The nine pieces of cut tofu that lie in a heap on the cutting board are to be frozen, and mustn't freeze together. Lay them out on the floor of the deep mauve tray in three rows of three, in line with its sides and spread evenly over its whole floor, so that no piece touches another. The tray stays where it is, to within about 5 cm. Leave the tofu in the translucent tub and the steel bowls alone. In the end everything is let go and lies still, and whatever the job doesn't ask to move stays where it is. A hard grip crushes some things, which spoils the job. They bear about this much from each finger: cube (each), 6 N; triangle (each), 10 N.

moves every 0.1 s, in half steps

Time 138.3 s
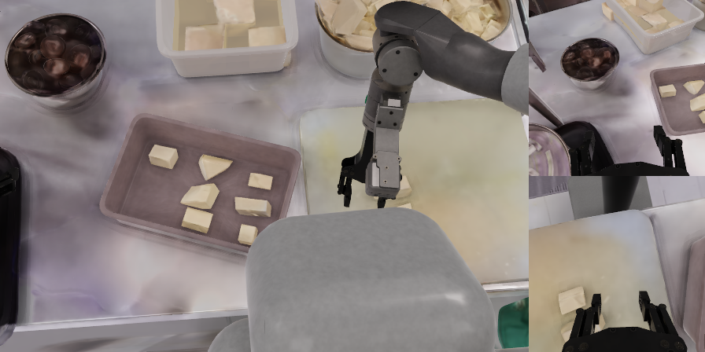C566 R539737345492587451401495509046e596641333 L404701347527557577595498468072e413705235

R568502505496494496500
R544502504e505482494
R536500506498498496500e496480498
R540500506498496496500
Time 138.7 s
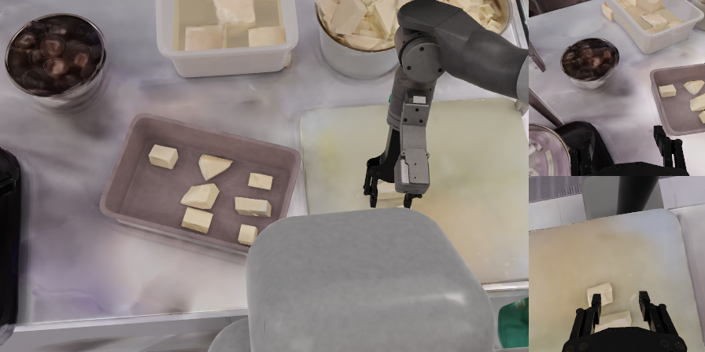C566 R549738346495586449400498506046e598640332 L404701347527557577595498468072e413705235

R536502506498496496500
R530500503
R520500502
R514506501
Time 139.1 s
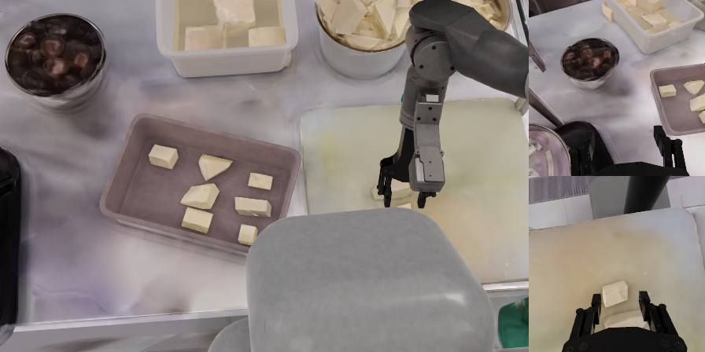C566 R554738346497586448400499505046e600640331 L404701347527557577595498468072e413705235

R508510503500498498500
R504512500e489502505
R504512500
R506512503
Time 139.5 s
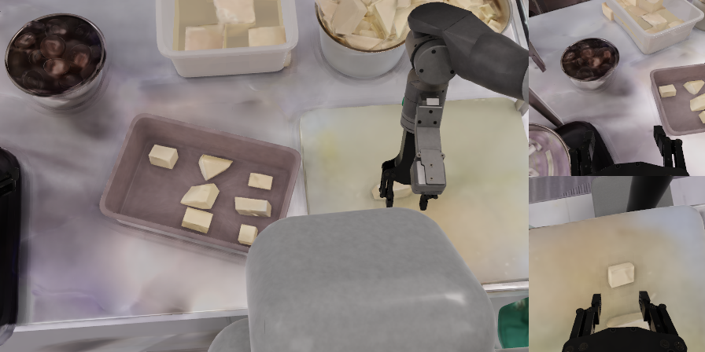C566 R555741346498586448400500504046e599640332 L404701347527557577595498468072e413705235

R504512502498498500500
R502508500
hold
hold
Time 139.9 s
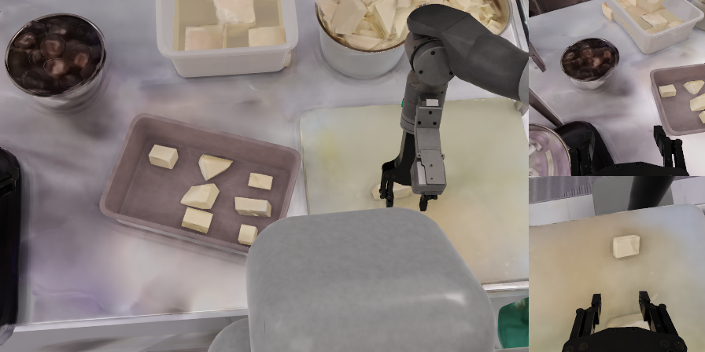C566 R555742346498585447400500503046e598642332 L404701347527557577595498468072e413705235

hold
hold
R496500481
R492502461502500500500
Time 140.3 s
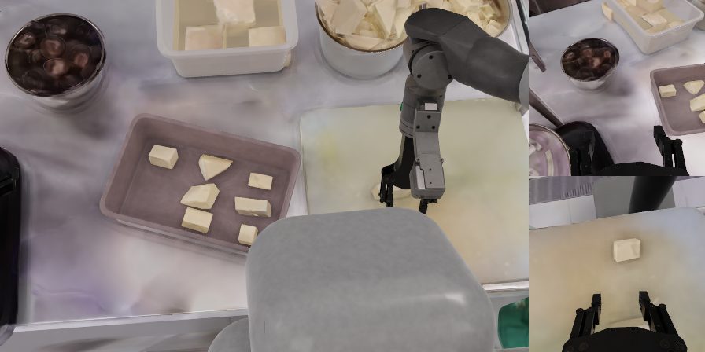C566 R555743343499585448400501503046e599641332 L404701347527557577595498468072e413705235

R487504444504502500500
R482504436504502502500
R484506440504500502500
R487510448
